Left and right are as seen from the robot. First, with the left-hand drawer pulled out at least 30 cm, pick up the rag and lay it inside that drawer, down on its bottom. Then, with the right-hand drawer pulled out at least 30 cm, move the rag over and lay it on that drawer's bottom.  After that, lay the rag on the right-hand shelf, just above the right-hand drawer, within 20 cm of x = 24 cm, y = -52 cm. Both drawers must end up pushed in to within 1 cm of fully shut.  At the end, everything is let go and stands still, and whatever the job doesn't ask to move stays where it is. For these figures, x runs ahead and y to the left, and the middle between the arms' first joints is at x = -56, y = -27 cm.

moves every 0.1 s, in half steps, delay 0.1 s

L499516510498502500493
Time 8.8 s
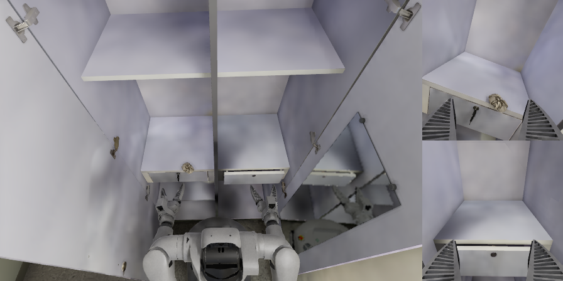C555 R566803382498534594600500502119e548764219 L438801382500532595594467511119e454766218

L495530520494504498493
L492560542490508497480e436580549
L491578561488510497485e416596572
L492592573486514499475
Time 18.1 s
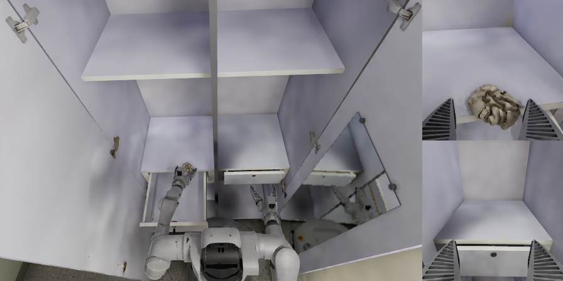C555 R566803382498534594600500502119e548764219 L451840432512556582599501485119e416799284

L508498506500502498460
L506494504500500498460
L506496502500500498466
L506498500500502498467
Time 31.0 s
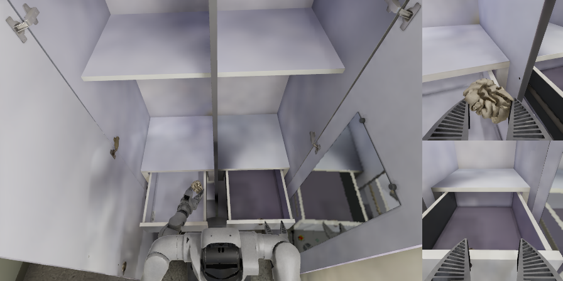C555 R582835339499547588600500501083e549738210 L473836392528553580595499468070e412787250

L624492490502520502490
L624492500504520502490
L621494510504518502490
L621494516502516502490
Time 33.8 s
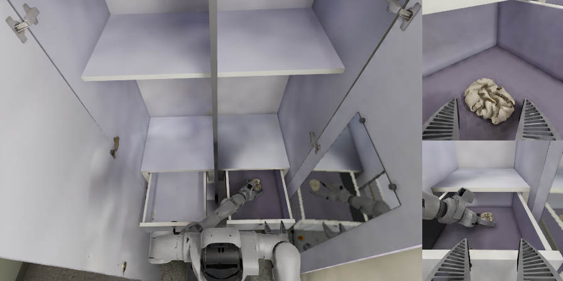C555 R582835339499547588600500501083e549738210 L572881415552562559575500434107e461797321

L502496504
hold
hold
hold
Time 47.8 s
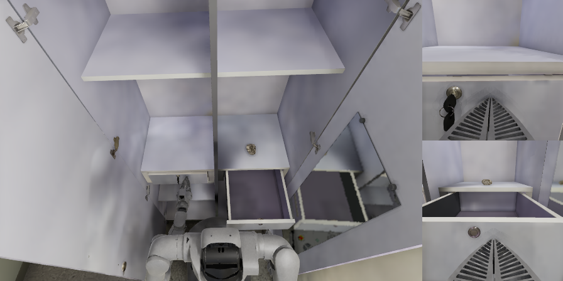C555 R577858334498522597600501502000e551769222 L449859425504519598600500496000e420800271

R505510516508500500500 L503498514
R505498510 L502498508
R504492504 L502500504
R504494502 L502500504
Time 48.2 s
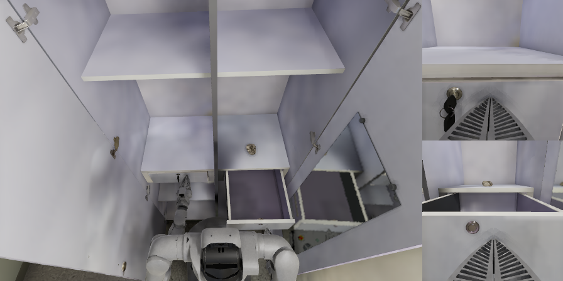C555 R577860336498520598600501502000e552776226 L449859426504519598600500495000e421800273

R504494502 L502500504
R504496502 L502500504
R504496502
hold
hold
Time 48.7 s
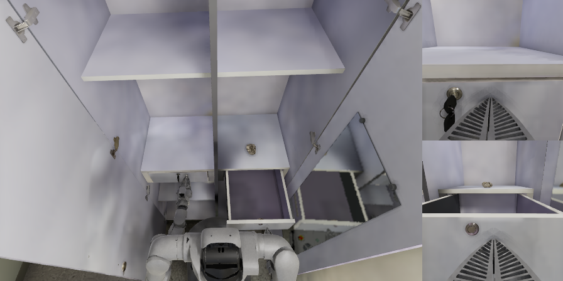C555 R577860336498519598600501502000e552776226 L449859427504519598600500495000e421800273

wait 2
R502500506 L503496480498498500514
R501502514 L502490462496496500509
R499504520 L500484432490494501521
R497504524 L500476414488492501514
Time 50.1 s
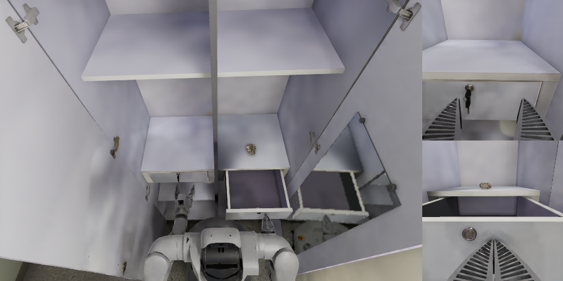C555 R577859361499519598600501501000e552782232 L450841399500538593600499501111e416786245

R497502602 L495488480494500502509e505488480
R497502602 L495498490
R497500602 L494502496
R495500604 L494502498
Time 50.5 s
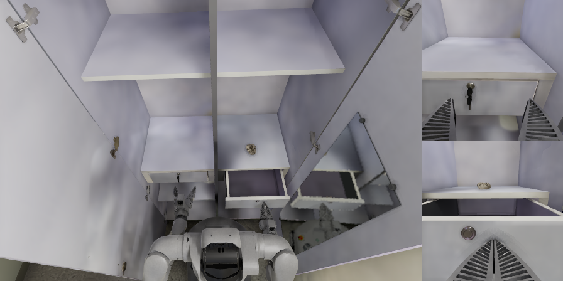C555 R577860381499519598600501501000e553789240 L450839397500540592600499501119e416784242

R495498604 L494502498
R495498604
R495498604
R495498604
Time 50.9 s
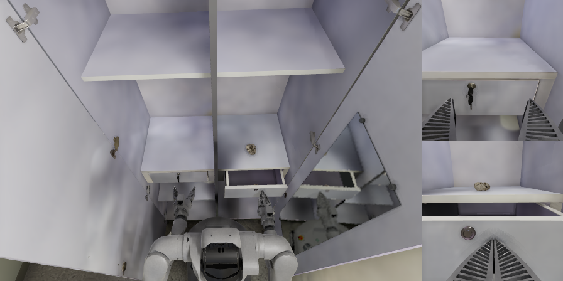C555 R577860401499519598600501501000e554796251 L449839397499540592600500501119e416784242

R495498598
R495498592
R494498580
R496498570
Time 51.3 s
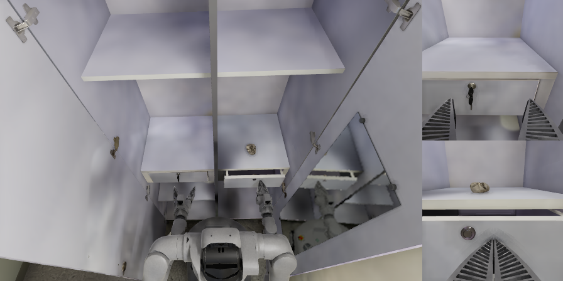C555 R577860418499519598600501501000e555802263 L449839397499540592600500501119e416784242

R495498556
R494498548
R496500536
R495500526
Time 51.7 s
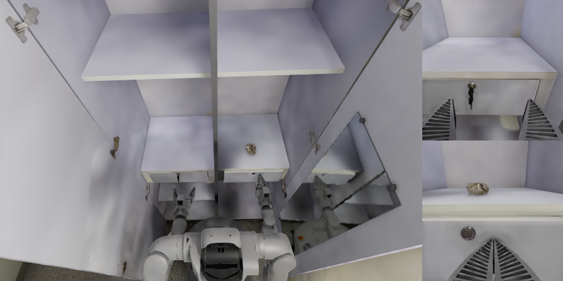C555 R577860427499519598600501501000e555804270 L449840397499540592600500501119e416784242

R497500514
R496500506
R496502502
R496502502
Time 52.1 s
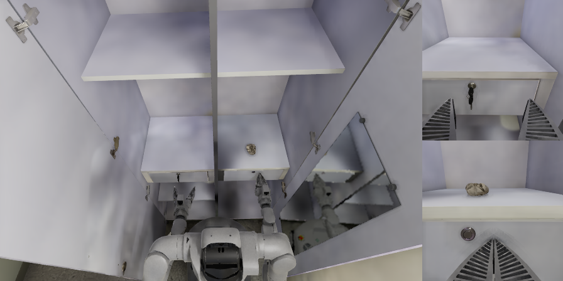C555 R577860428499519598600501501000e555804272 L449840397499540592600500501119e416784242

R496502502
R496502500
R496502500
hold
hold
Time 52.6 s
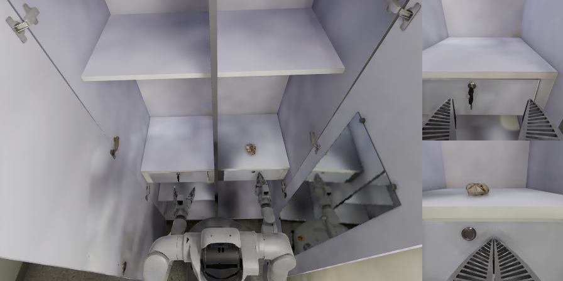C555 R576860429498519598600501501000e555804271 L449840397499540592600500501119e416784242

R499496480496500500514
R500492462494500500509
R503484434492500500520
R506476416488502501513
R508474417486502501534
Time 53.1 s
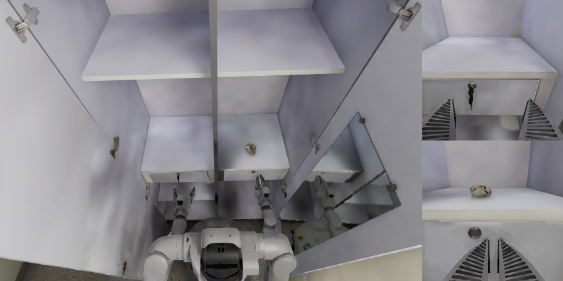C555 R575855419498523597600500502020e555801261 L449840397499540592600500501119e416784242

R506474430486502501528
R507470440486502501540
R507464444486502501530
R507462446486502501540
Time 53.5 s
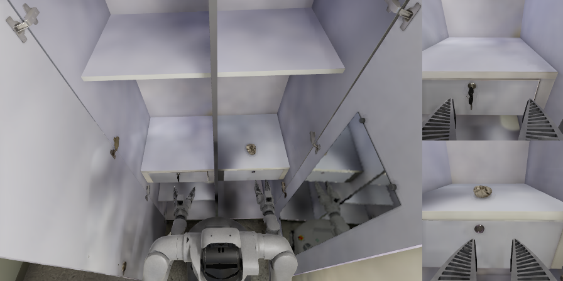C555 R575848407498532595600500502073e556794248 L449840397499540592600500501119e416784242

R507460448486502499532
R506466458488502499533
R504474466490500501519
R505488482494500502509
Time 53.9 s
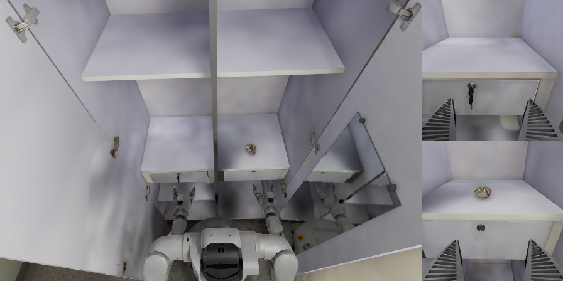C555 R576841400499540592600500501118e556790240 L449840397499540592600500501119e416784242

R504498492
R502500496
hold
hold
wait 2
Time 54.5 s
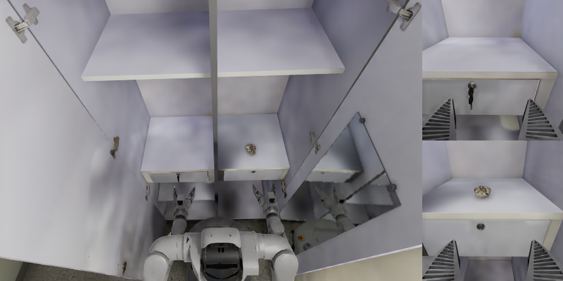C555 R576840399498541591600501501119e556789239 L449840397499540592600500501119e416784242

hold
hold
hold
hold
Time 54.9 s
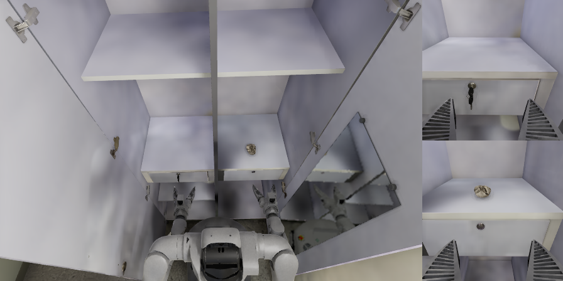C555 R576840399498541591600501501119e557789239 L449840397499540592600500501119e416784242

hold
hold
hold
hold
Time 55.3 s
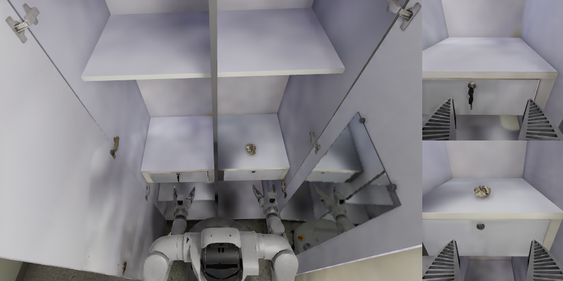C555 R576840399498541591600501501119e557789239 L449840397499540592600500501119e416784242

hold
hold
hold
hold
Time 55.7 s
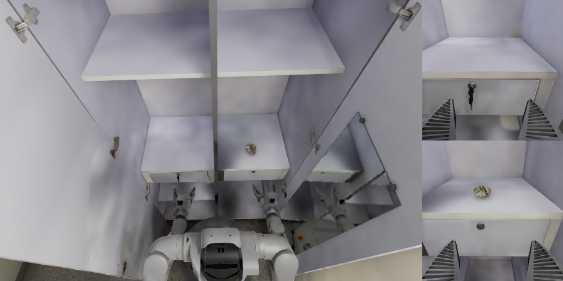C555 R576840399498541591600501501119e557789239 L449840397499540592600500501119e416784242

done
